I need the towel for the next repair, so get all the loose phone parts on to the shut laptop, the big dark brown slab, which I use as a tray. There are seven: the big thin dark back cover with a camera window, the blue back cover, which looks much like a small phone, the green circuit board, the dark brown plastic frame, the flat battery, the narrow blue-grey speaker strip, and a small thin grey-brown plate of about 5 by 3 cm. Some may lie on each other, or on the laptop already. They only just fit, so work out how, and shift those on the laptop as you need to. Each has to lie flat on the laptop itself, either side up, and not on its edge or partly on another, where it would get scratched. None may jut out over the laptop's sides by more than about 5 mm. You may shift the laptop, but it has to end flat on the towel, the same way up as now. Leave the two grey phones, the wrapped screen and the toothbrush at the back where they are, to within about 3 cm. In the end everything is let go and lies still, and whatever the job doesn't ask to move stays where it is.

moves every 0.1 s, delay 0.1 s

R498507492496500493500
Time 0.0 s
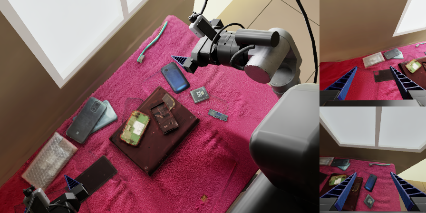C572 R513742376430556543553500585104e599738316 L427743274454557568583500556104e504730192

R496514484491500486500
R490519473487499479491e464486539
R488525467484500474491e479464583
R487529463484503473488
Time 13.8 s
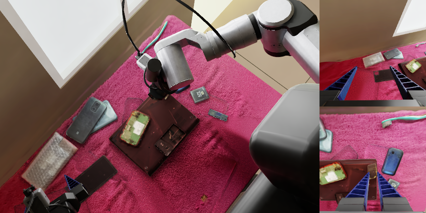C572 R501787354486598513567499574025e567694360 L427743274454557568583500556104e504730192

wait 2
R500502500
R500504501
R500506500
R500507500
R500508500
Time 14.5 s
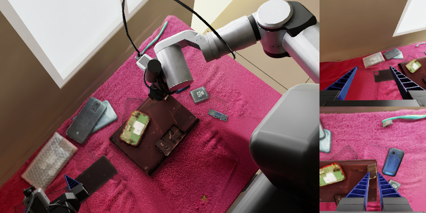C572 R501788354486598513567499574025e567695360 L427743274454557568583500556104e504730192

R501508500
R501505500
R500503500
R500501500500499500514
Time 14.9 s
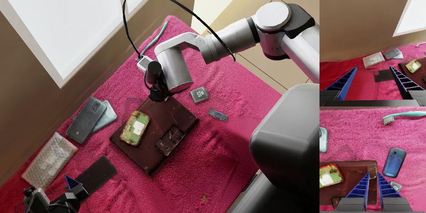C572 R501791354486598513567499574025e567696359 L427743274454557568583500556104e504730192

R500501500500499500505
hold
hold
hold
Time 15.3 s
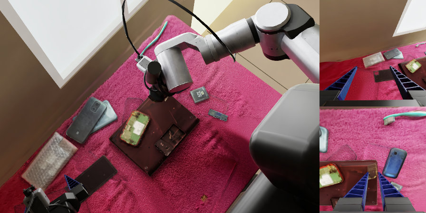C572 R501791354486598513566499575031e567696359 L427743274454557568583500556104e504730192

hold
R500496500
R500493500
R499487500
R499484500
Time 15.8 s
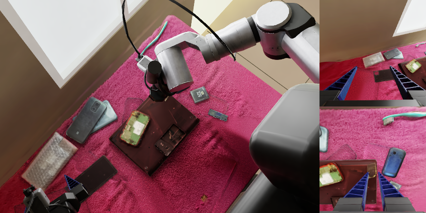C572 R502790355487598513566499575031e567695359 L427743274454557568583500556104e504730192

R502485506500503500500
R506487512499506500500
R510492521499510500523
R513496527499512500523
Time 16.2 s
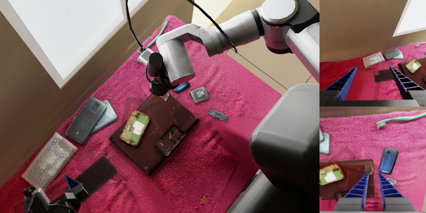C572 R503784358488598513571499571035e569692362 L427743274454557568583500556104e504730192

R516503529499513500537
R516508529499514500526
R512519520499510500514
R507527513500506500500e503519494
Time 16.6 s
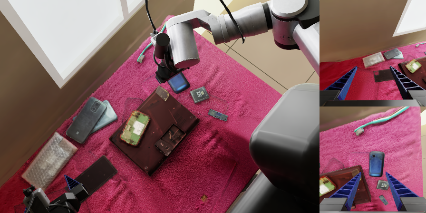C572 R510787369490598514582500557076e574693364 L427743274454557568583500556104e504730192

R503521504e500516493
R501510499
R498502500
hold
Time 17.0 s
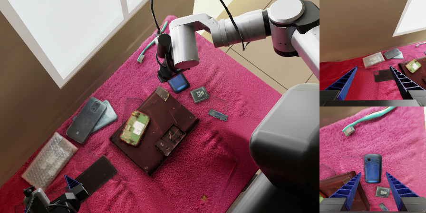C572 R511794372491599515584500554077e574697362 L427743274454557568583500556104e504730192

hold
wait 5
R500502500500501500500
R500504500500503500500
R500507500
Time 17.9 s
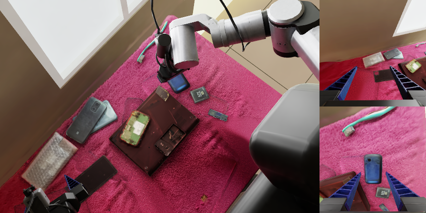C572 R511794372491599515585500553077e574698362 L427743274454557568583500556104e504730192

R500509501
R501509501
R502509500
R501507500
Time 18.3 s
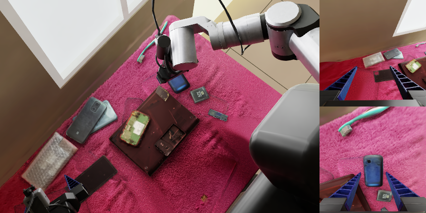C572 R510797372491598515586500552077e573699361 L427743274454557568583500556104e504730192

R501504500
R501502501500500500494
R501501500500500500494
R502500500500500500488
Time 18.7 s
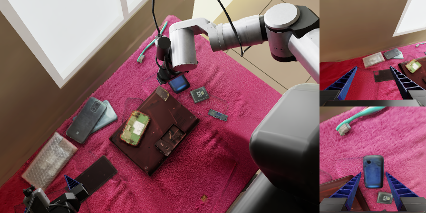C572 R510799372491599515586500552074e573700360 L427743274454557568583500556104e504730192

R501500500500500500488
R501500501500500500488
R501500501500500500488
R501500500500500500488
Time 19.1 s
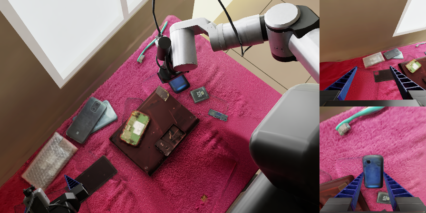C572 R511799372491598515586500552060e573700360 L427743274454557568583500556104e504730192

R500500500500500500494
R500500500500500500494
R500493500500500500494
R500486500500500500504
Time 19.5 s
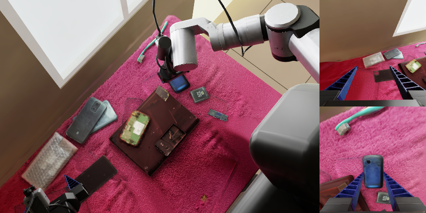C572 R511798372491599515586500552060e574699361 L427743274454557568583500556104e504730192

R499472499
R498462498
R498466474501493501500
R501475449501487501500
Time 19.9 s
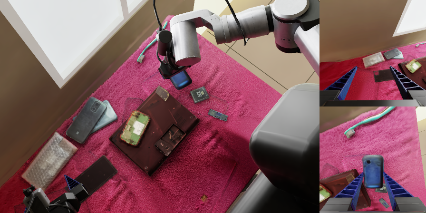C572 R512787370491598515585500552060e576695364 L427743274454557568583500556104e504730192

R505488432500483500500
R506496432501483501500e497514493
R505505443501486501500e495519490
R504510456499490500500
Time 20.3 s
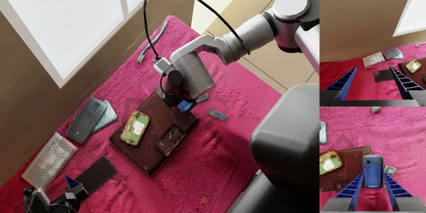C572 R513783345487598515572499569060e576696364 L427743274454557568583500556104e504730192

R502509479500495500500
R501507493
R500503500
hold
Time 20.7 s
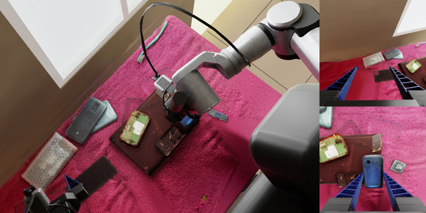C572 R514786337486598514567500574060e575699361 L427743274454557568583500556104e504730192

hold
hold
R500502499
R500503499
R501505499
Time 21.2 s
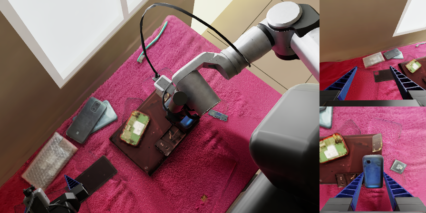C572 R514787337486598514567500574060e575700361 L427743274454557568583500556104e504730192

R500507500
R501507499
R501507500
R500505500
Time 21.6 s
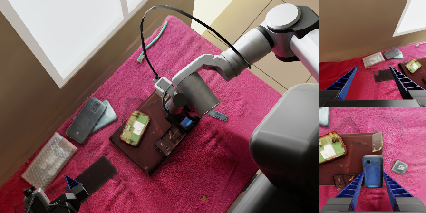C572 R514789337486598514567500574060e575701361 L427743274454557568583500556104e504730192

R500503500
R500501500500500499514
R501501500500500499505
hold
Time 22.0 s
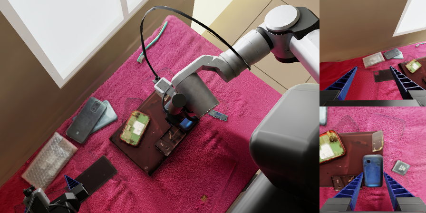C572 R514790337486598513568499574066e575701360 L427743274454557568583500556104e504730192

hold
hold
hold
R500496500
R500493500
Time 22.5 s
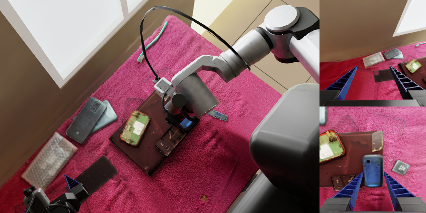C572 R514790337487598513567499574065e574701360 L427743274454557568583500556104e504730192

R499488500
R499485500
R510485501500496501500
R523486501499492500500
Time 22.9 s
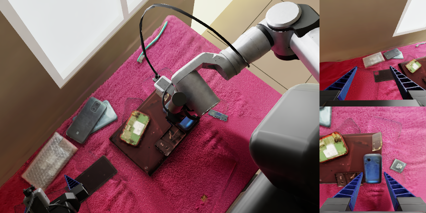C572 R515786337486598514566499575065e576699362 L427743274454557568583500556104e504730192

R542492500499487499494
R553496500499484500494
R558508499498483499488e554495511
R556516499498483499488e552498505
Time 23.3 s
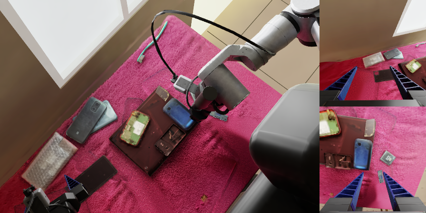C572 R532783338484598510550499586058e590694368 L427743274454557568583500556104e504730192

R538524498498490499488
R520529498499496499488
R507521499500499499492
R504512499
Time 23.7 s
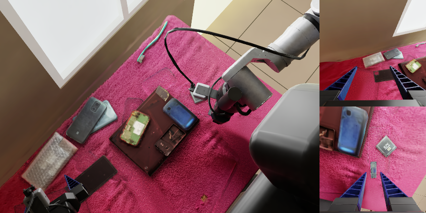C572 R545792338484598506538500592042e602696368 L427743274454557568583500556104e504730192

R499504500
R501502500
hold
hold
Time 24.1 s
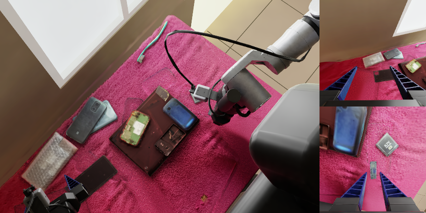C572 R546794338484599506538500592040e602697367 L427743274454557568583500556104e504730192

R501502499
R501504499
R501506499
R501507500
R501508500
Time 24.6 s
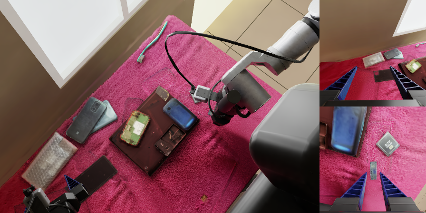C572 R546796338484599506538500592040e602698367 L427743274454557568583500556104e504730192

R500508500
R500505499
R501503499
R501502500500500501494
